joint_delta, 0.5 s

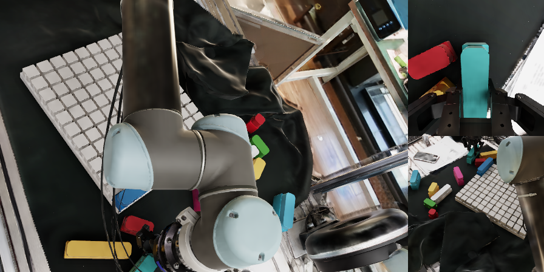R joints -19 -39 39 -89 -90 -134, 808 -168 49, 0 0 -100, 90 44 0, 31. Camera 775 -386 768, -21 52 -83, 40 82 41

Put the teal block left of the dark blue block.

R520405559533500544469
